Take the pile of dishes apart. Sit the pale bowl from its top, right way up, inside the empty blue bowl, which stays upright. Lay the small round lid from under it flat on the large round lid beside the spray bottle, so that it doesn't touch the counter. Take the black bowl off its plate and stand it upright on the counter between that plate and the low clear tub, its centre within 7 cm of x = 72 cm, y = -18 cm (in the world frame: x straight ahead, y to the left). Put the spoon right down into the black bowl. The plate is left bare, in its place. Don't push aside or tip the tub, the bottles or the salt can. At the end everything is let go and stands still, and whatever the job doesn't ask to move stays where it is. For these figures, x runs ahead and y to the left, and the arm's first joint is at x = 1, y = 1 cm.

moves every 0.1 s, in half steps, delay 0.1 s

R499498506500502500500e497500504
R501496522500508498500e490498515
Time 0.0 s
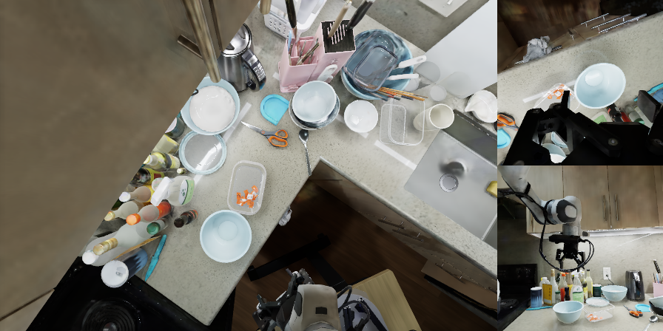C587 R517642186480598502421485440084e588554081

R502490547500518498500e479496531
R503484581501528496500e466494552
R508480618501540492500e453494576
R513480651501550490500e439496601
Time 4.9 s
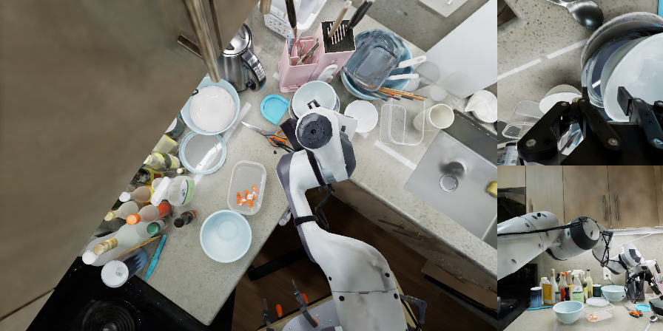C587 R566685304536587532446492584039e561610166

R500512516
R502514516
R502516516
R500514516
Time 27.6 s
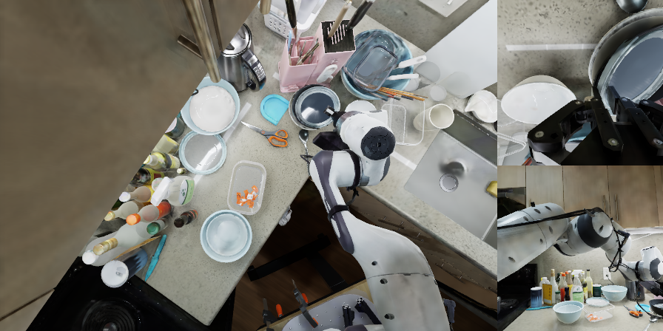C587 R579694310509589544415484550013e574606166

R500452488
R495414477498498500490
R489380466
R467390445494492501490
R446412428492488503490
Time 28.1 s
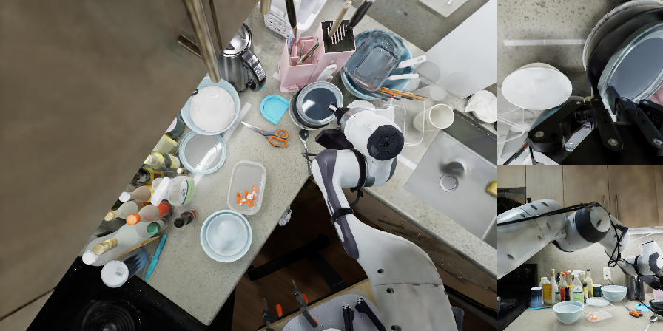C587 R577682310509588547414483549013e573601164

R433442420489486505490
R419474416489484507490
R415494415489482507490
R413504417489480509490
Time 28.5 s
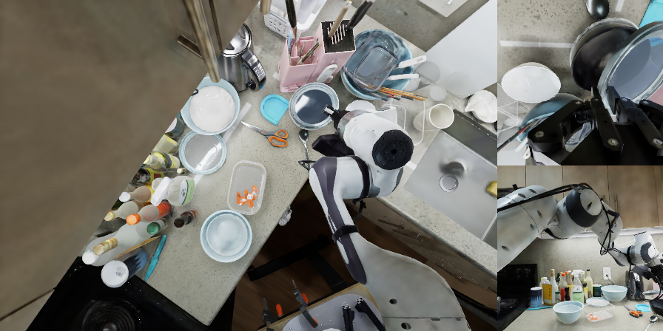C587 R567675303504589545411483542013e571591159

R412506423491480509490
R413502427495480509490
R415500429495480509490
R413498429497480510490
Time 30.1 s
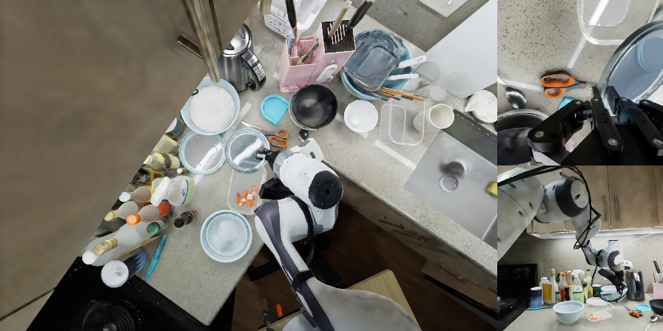C587 R513684273475592530404472507013e566581150

R406526477499482510490
R405530483499482510490
R404534493497482510490
R403534502499482510490
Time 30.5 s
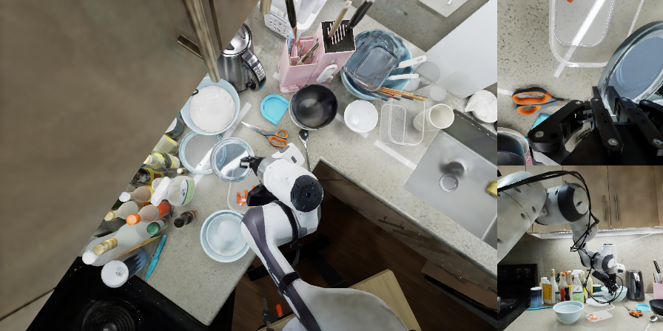C587 R500688268470592526405469498013e564584152

R402534508499484510490
R410544524499486510490
R416550539499490508490
R425554548497494506490
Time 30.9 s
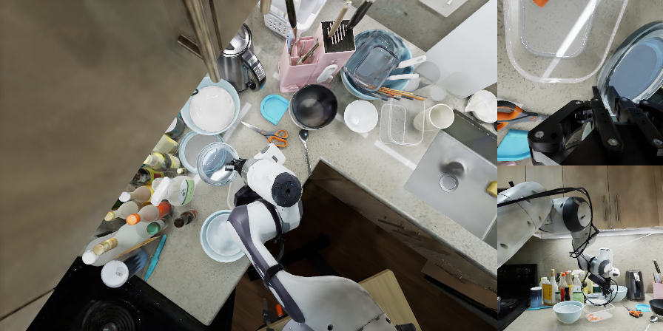C587 R487695268465591523406466491013e560591156

R446540543497496504490
R457538544
R467532546
R471530546
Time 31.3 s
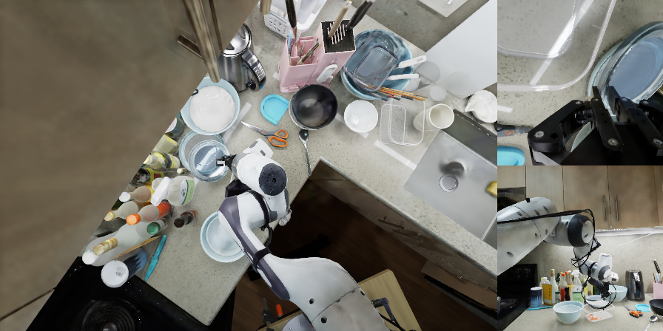C587 R480702272462590522407464490013e557601161

R476524539
R479522535
R483518532
R488512527
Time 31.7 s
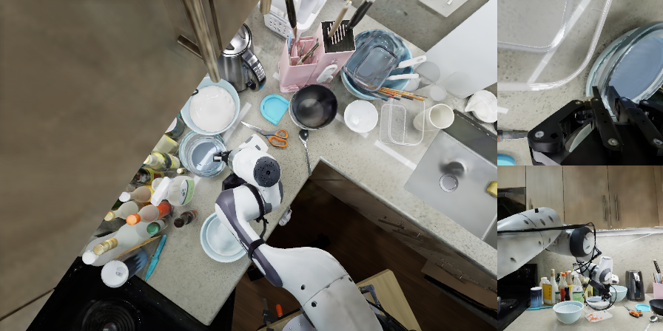C587 R477706275462590521408463489013e554608163

R490510525
R491510523
R493508519
R493508519
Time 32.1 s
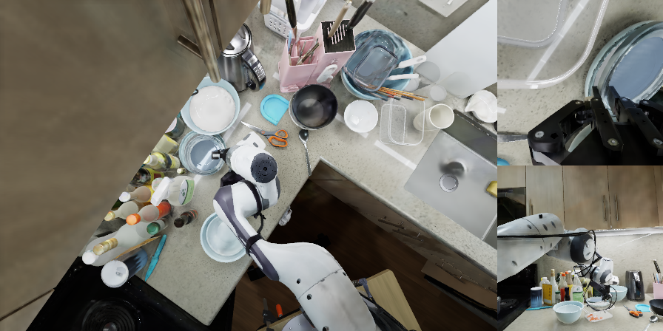C587 R475708278461590522408463489013e553613164

R493510519
R494508517
R496506516
R498502512
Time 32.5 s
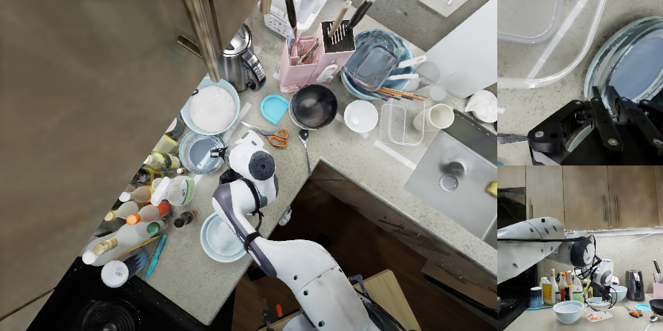C587 R474709279461590522408463488013e552616164

R501500510
R503498508
R503498506
R503498506
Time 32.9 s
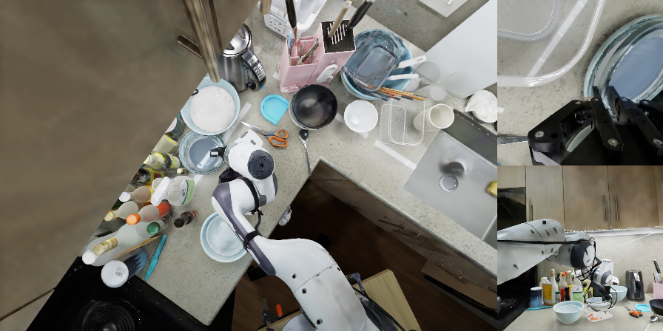C587 R474709280462590521408464488013e552617165

R501498504
hold
hold
hold
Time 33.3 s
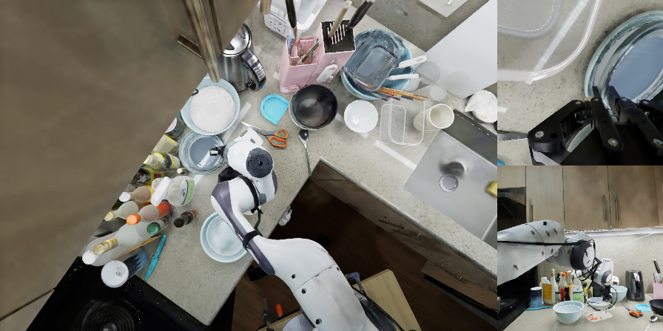C587 R474709280463590522407464489013e551618165

hold
hold
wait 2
R500500498500500500514
R502500498500500500513
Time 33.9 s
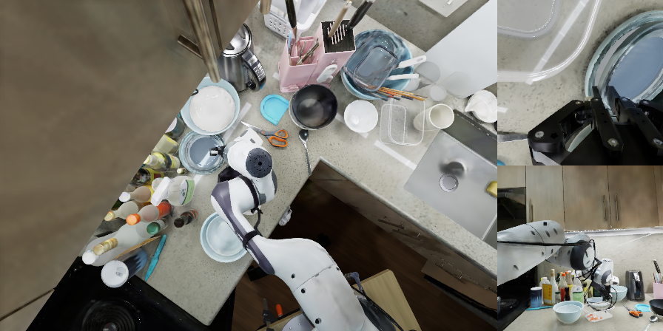C587 R474709280463590521407464490013e551618165

R502500498500500500513
R502500498500500500506
R509480495
R515458492
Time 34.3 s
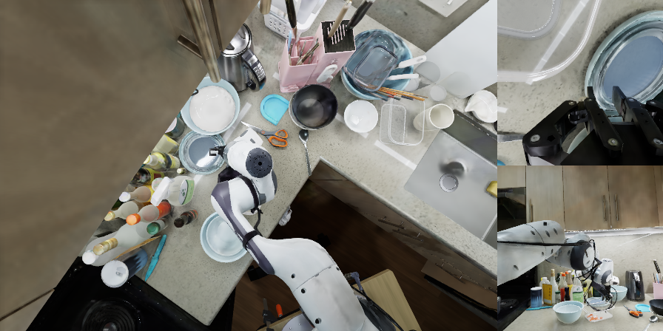C587 R474709280463590522407464490026e551617165

R526422486
R538392475
R556376461
R570370449498498498500
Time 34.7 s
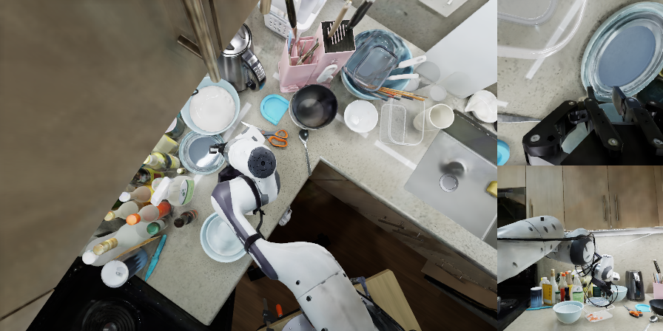C587 R477697282463590524407465489026e554610163

R585398441501498496500
R596430437501498494500
R596458437503498492500
R597484443509496491500
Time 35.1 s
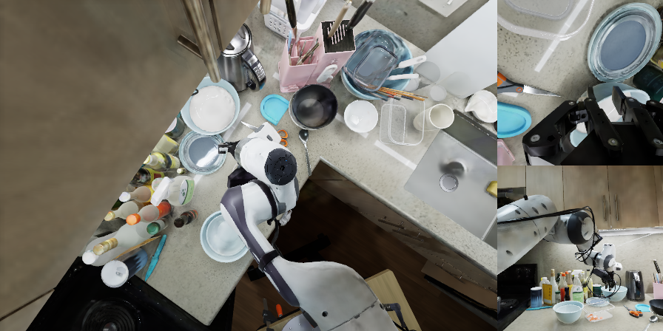C587 R489683279466590526406468491026e560595158

R596502447511496491500
R596510451514496490500
R599512453516496488500
R603510456516494486500
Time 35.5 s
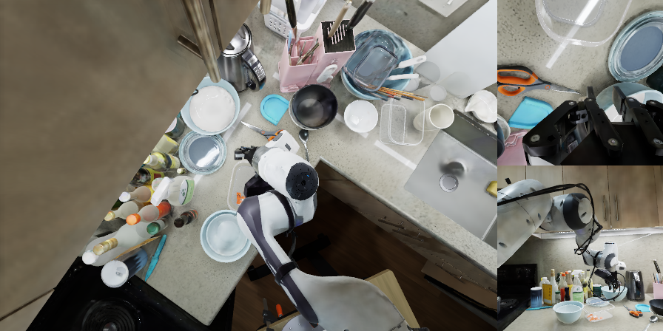C587 R502684276470590531405472490026e565586154

R601508458516494486500
R603506460516494486505
R603506460518496486505
R598506461518496488500
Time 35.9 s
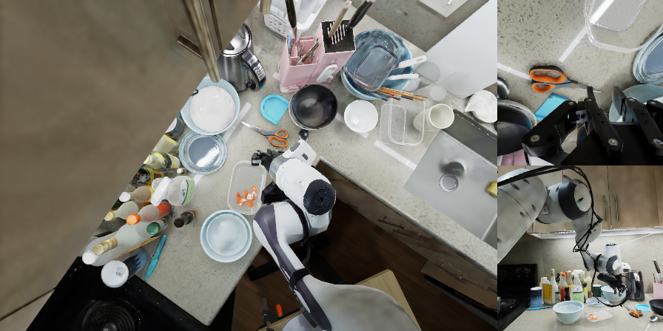C587 R517687274476589538403479489031e568581151

R599506459518496488500
R599506459516494486500
R596504461516494486500
R596502463516494486500
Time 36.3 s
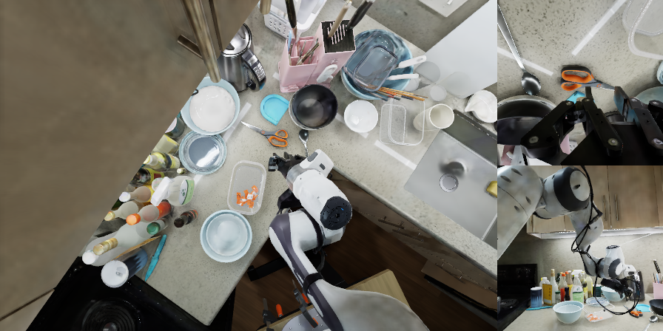C587 R531690272481588544402485488031e572578148

R596502463518494486500
R594502463516494486500
R588502464516494488500
R575500466514494490500
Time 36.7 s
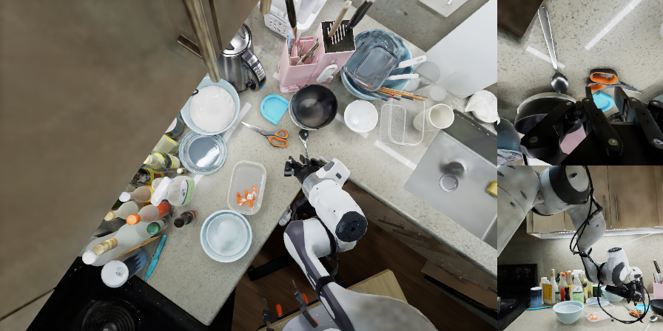C587 R545692269486585551401492488031e574576147

R563496470512494490500
R550494473511494491500
R538492475509494493500
R530492476509494493500
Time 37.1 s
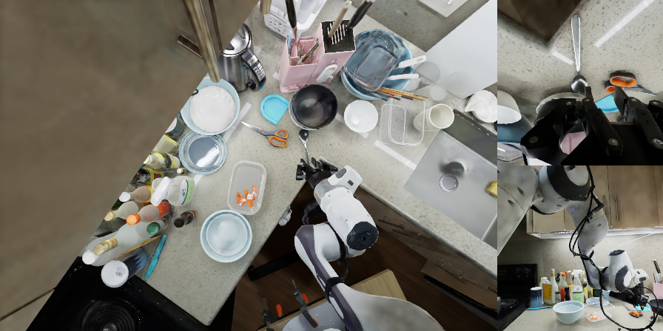C587 R554694268489583554401495488031e576575146

R525492479507494493500
R523490481507494495500
R521490481507494495500
R519490480507494495500
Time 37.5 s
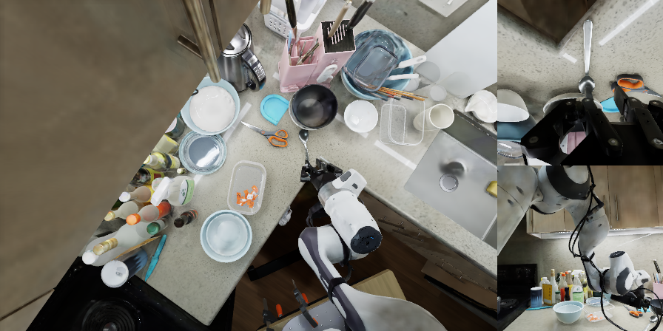C587 R557694267491582556401497488031e576575146

R521490481507494495500
R517490482505494495500
R510488483505494495500
R506488485503494496500
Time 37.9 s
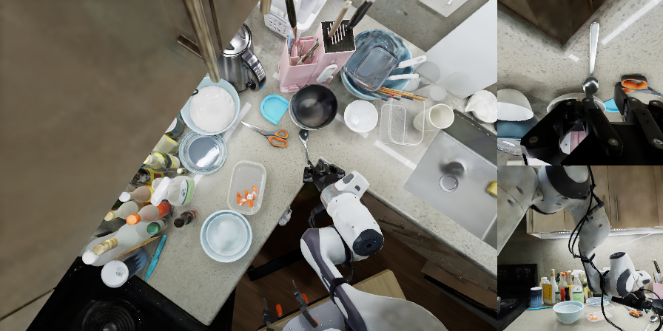C587 R560695267491582557401498488031e577575146

R502486484503494496500
R500486484503494496500
R500488484503494496500
R500488486502496498500
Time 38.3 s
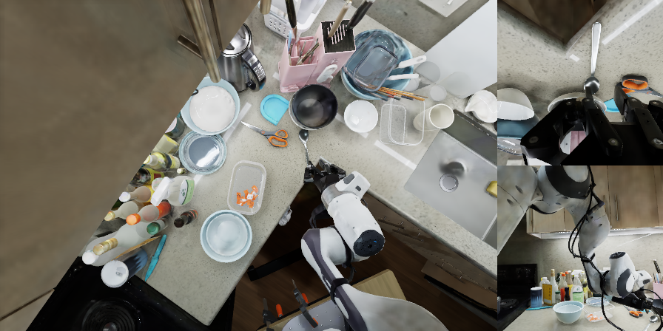C587 R560694266492581557401499487031e577575145

R501492490
R501496494
hold
hold
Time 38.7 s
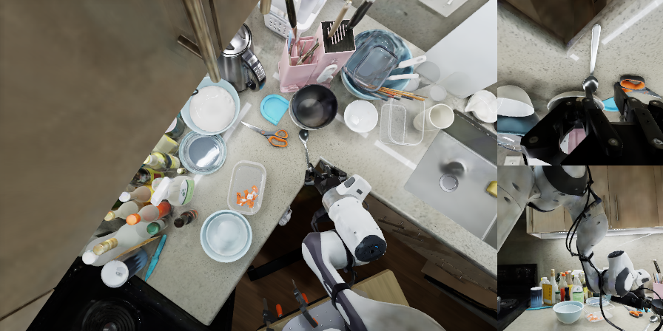C587 R560693264492581558401500485031e577573144

R499502504
R499502504
R497502504
R497502504
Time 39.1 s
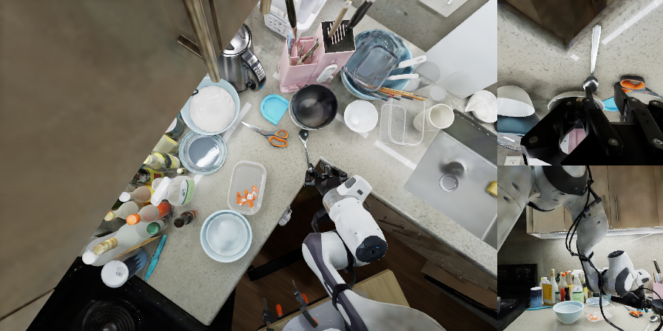C587 R560693264491581558401500485031e577573144

R497502504
R499502504
R499502504
R499502504
R497520518508498501500
R498538530516498502500
R496564544522498503500
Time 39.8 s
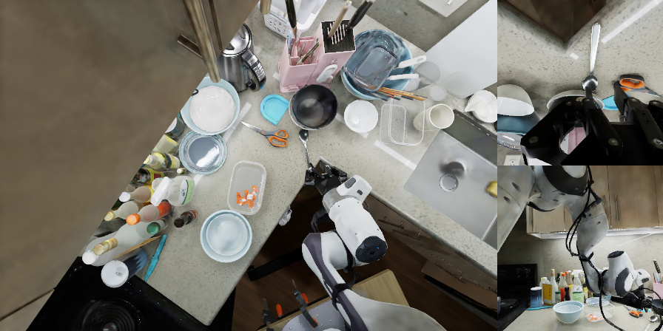C587 R560693265490579560401499485031e577576146

R496584554526498504500
R498584558524498501500
R496578558518498501500
R494564554512498498500
